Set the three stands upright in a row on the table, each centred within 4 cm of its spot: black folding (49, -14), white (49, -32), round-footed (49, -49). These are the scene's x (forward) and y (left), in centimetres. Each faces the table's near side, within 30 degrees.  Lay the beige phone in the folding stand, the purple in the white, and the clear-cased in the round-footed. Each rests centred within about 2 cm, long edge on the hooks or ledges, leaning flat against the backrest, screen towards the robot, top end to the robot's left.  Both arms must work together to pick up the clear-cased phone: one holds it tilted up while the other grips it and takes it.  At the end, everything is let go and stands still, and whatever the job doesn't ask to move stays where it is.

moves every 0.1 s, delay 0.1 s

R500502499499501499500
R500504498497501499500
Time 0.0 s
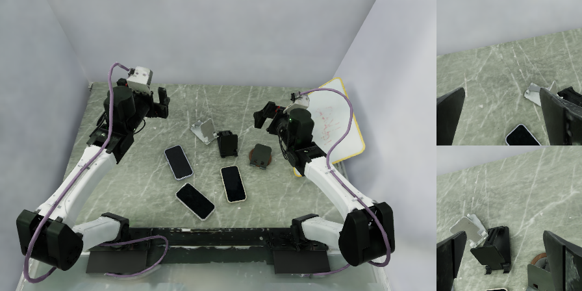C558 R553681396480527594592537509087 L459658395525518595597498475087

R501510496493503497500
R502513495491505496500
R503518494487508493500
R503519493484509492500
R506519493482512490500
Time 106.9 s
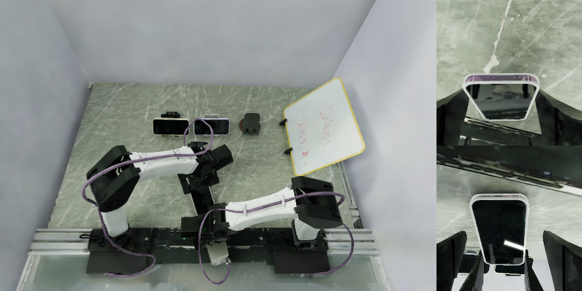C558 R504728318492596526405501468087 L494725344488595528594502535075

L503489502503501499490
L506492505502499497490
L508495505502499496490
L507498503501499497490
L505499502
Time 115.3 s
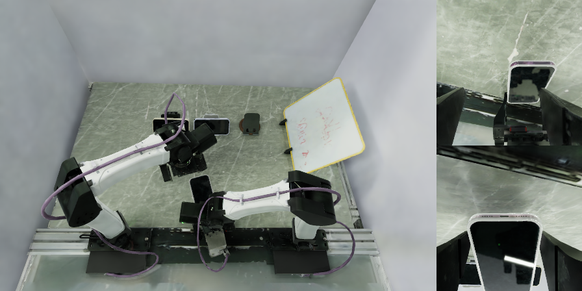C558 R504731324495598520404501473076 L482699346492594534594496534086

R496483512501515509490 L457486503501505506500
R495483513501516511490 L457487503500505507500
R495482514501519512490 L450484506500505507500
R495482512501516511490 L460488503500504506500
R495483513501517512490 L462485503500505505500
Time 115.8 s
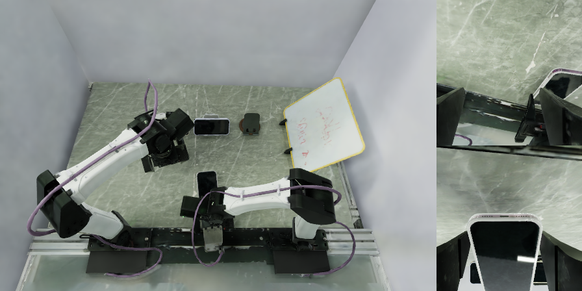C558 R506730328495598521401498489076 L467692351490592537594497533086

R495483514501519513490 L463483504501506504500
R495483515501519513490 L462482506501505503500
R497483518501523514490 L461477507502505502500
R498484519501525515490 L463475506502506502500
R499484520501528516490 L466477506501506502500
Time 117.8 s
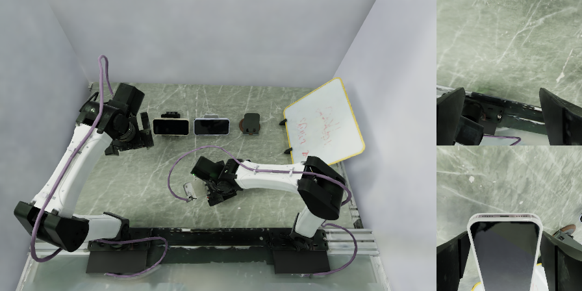C558 R517725351487592537465461585076 L443679356489591541596500527086

R504489516503529519490
R504489515503529519490
R503489516503529519490
R503488516503529520490
R500489512503521516490
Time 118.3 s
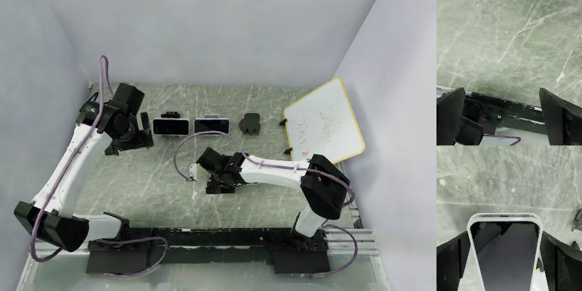C558 R520724357487590542502458591076 L443679356489591541596500527086

R499489511504520516490
R498489510504518515490
R498490511504518515490
R499490512504519515490
R500489513504519515490
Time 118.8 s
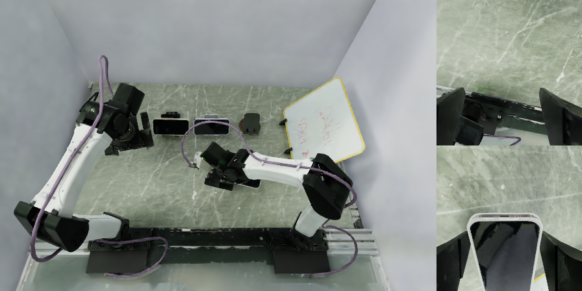C558 R522724360487588546526459587076 L443679356489591541596500527086

R499489512504519515490
R498489510504515514490
R496489508504510511490
R495490506504506509490
R494490505504504508490
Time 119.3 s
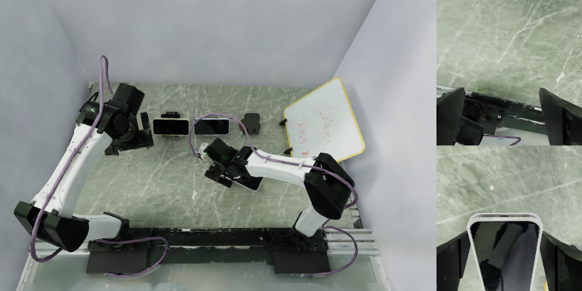C558 R524723362488587548544461581076 L443679356489591541596500527086

R494490505504503507490
R494490505504502507490
R494490505504502506490
R495491504503502506490
R496493503502501504490
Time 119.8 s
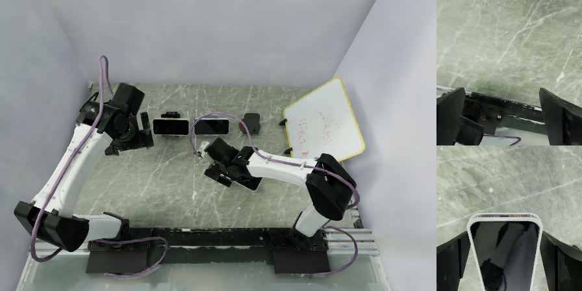C558 R523722363486585550547461579076 L443679356489591541596500527086

R498497502
hold
hold
R500502499
R500502499
R500502499
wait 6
R502500504500507504490
R504499508500515508490
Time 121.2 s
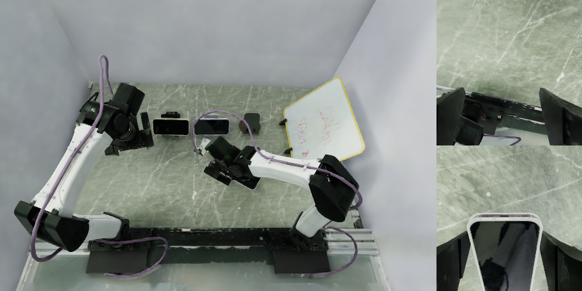C558 R522720363484584552549461578076 L443679356489591541596500527086

R507498512501521512490
R507497514501525515490
R507495515502526516490
R506492516503526517490
R505490517504527518490
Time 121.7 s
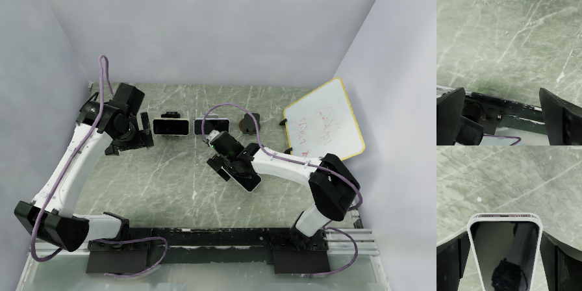C558 R525721367487583554570469564076 L443679356489591541596500527086

R505488518504527518490
R505487518505527519490
R505486519505527519490
R505485519505527519490
R505485520505527519490
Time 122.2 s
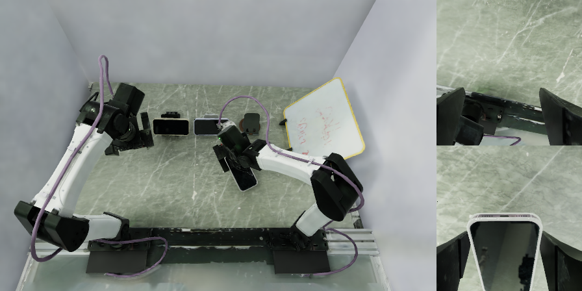C558 R528720373490580560591483538076 L443679356489591541596500527086

R506485520506527520490
R506483521507526520490
R506482521507526520490
R506482522507526520490
R506482522508526521490
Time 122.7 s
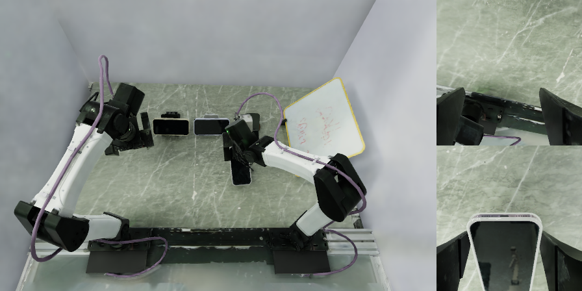C558 R532718379494576564600500508076 L443679356489591541596500527086

R507481522508526521490
R508480522509526521490
R508479523509526521490
R509479523509526522490
R509479523509526522490
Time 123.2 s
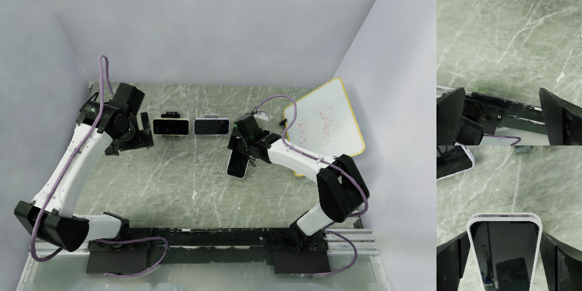C558 R536715385500572569596520479076 L443679356489591541596500527086

R510478523510525522490
R511477524511525522490
R512476524511525522490
R513475524511525523490
R513473524512525523490
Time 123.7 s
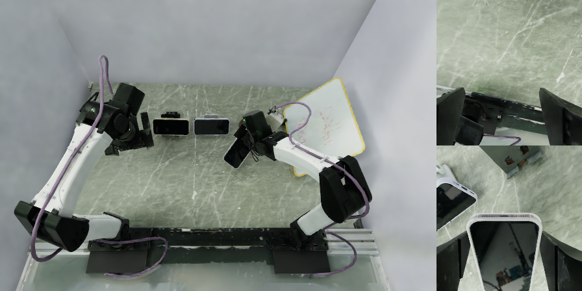C558 R542712392506569572579541454076 L443679356489591541596500527086

R514472524513525523490
R515471523514524523490
R516471523514524523490
R517471523514524523490
R518470523515524523490
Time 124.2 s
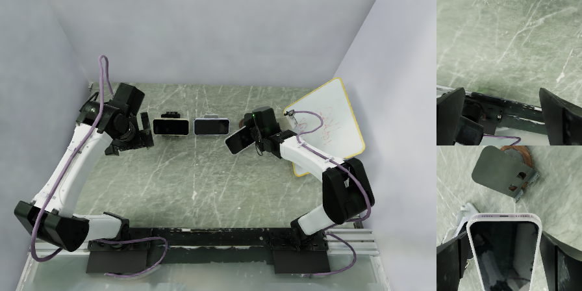C558 R549707398513564575553560440076 L443679356489591541596500527086

R518473522515523523490
R518475521515522522490
R517485519515520520490
R514493518514518518490
R509494514513513514490
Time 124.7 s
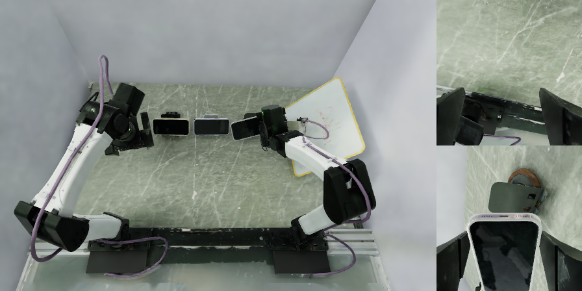C558 R557705403520561577523574436076 L443679356489591541596500527086

R506496514511510511490
R503496515511508509490
R502498514510507508490
R502501513508506507490
R502502512507505506490
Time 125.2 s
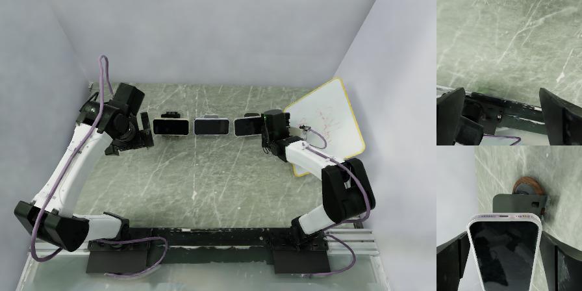C558 R560708405522557579510579440076 L443679356489591541596500527086

R502498511507504505490
R501498511507504505490
R501498511506504505490
R501500511506504505490
R501499510506504504490
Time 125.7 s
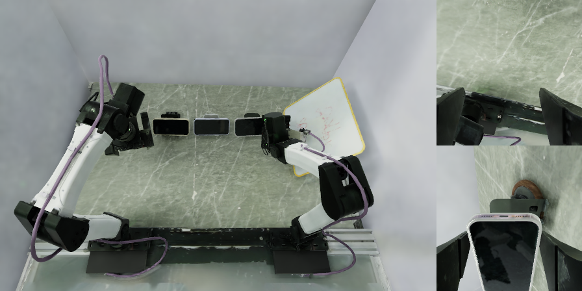C558 R561710406523556579506581441076 L443679356489591541596500527086

R501497509505503504490
R500494509505503503490
R499493509505502503490
R499493509505502503490
R499493509505502503490
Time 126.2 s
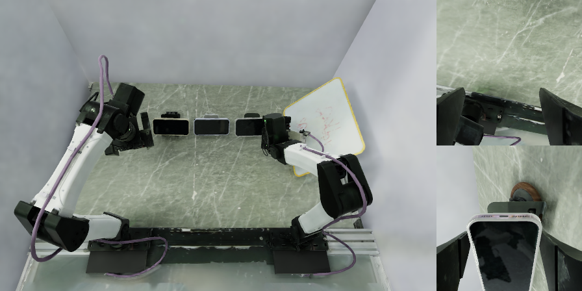C558 R562711406524556579504581441076 L443679356489591541596500527086

R499494507504502503490
R500495505503502502490
R500495504
R500496503
R499498502
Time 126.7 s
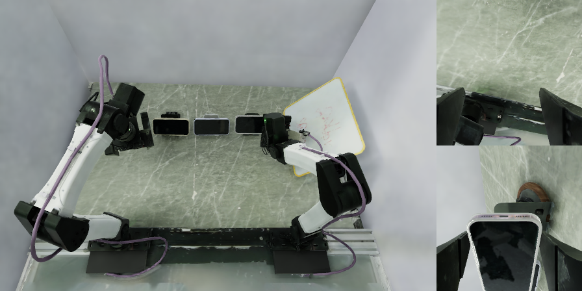C558 R561710407524554581501583444076 L443679356489591541596500527086

R499498501
R499497501
R499497501
R499497501
R499497501
R499497501
R499497501
R499497501
R499498501
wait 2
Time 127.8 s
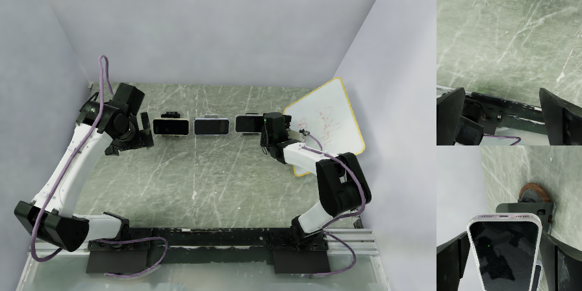C558 R561710408524554581500583445076 L443679356489591541596500527086

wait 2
R501502502
R502504505
R503508511
R505513516501500499490
R505515520
R504514522
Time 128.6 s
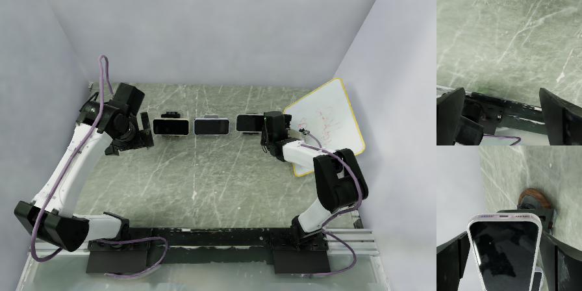C558 R563713410526554580500583444076 L443679356489591541596500527086

R502510523503498500490
R500507524504498501490
R499505521504497501490
R498505518504497501490
R497506514503497501490
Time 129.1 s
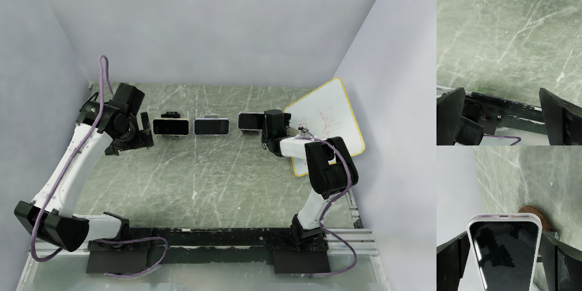C558 R566719418528554579500583444076 L443679356489591541596500527086

R496507511503497501490
R495508509502496501490
R495508506502496501490
R496508504502497501490
R496509503502497501490
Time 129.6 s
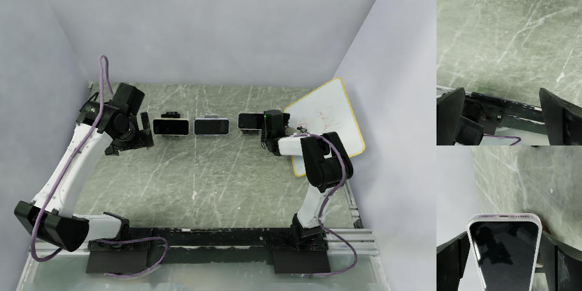C558 R566722420528553580500583445076 L443679356489591541596500527086

R495510500502497501490
R493512497501496501490
R494513495500496500490
R495516492499497500490
R497519489499497500490
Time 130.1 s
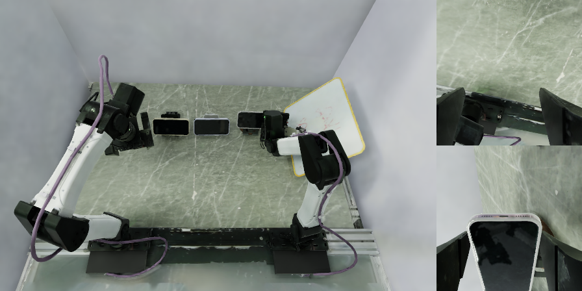C558 R566723422528550582500585448076 L443679356489591541596500527086

R498522487498497500490
R499524486496497500490
R498526486494497499490
R498527485492497499490
R498527485491497499490
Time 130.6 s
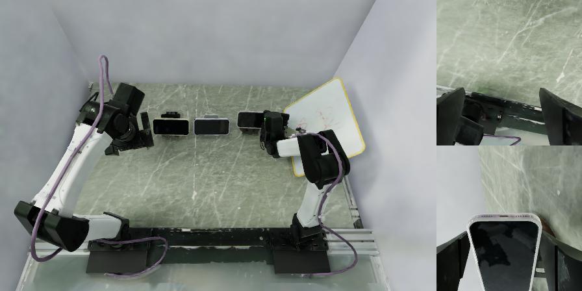C558 R566722422527548583499587450076 L443679356489591541596500527086

R500527486490498499490
R501526486489498499490
R501525487489498499490
R500524487488498499490
R499524487489497499490
R498523487489497499490
R499523486490497499514
R498523486490497499512
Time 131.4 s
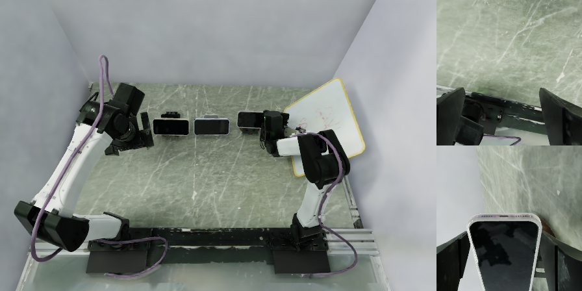C558 R566723422528549582499586449076 L443679356489591541596500527086

R498523485490497499512
R498520486491497499500
R498517489493497500500
R499513491495498500500
R500510493497499500500
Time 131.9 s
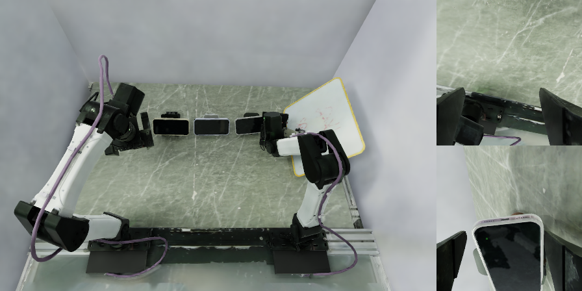C558 R565726420526554580500583444087 L443679356489591541596500527086

R501508494
R502507495
R502505496
R502502499
hold
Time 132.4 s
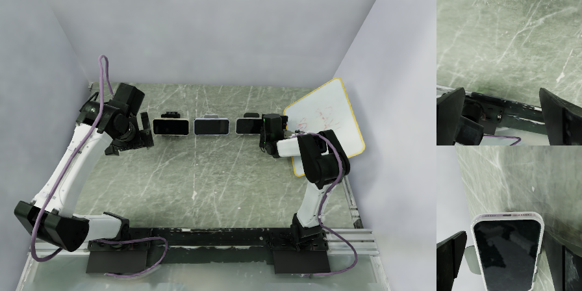C558 R565728419525557579500581442087 L443679356488591541596500527086

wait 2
R499496498
R498493495500500499500
R498486488
R500477483
R502463477
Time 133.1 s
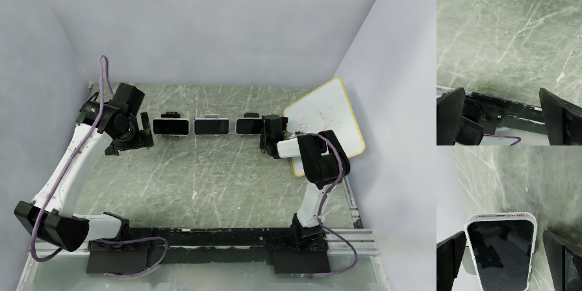C558 R566729417525558578501580440087 L443679356488591541596500527086

R503452475
R514452472
R525459469
R530471468
R529479470496500498500
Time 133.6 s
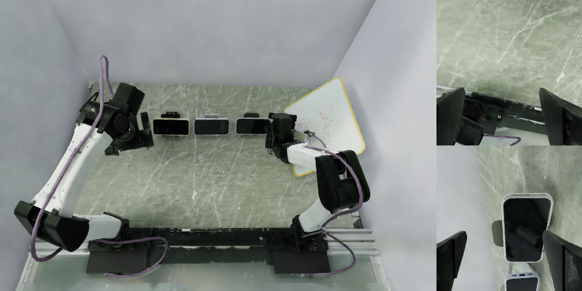C558 R569712408525554580499583444087 L443679356488591541596500527086

R520484474496498498500
R513487477496497499500
R508491481496497499500
R506494485497497499500
R502497489497497499500
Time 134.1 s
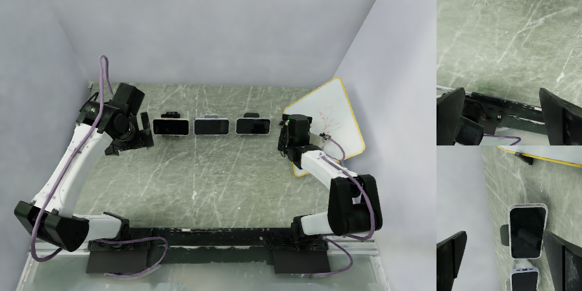C558 R578705401527555579498583444087 L443679356488591541596500527086

R500499492497497499500
R498499494498497499500
R498497495
R499496496
R499496496
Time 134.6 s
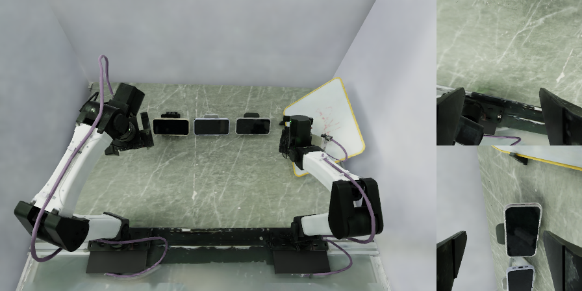C558 R578706400526557578499581442087 L443679356488591541596500527086

R499496497
R499498498
hold
hold
hold
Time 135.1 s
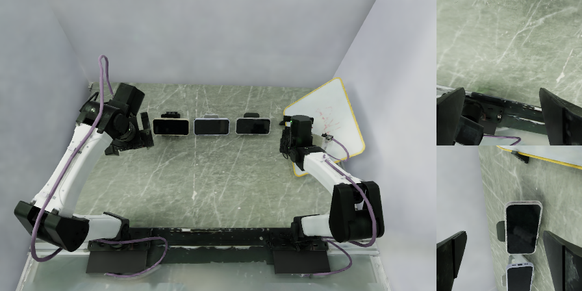C558 R578705399525556579501581442087 L443679356488591541596500527086

hold
hold
hold
hold
hold
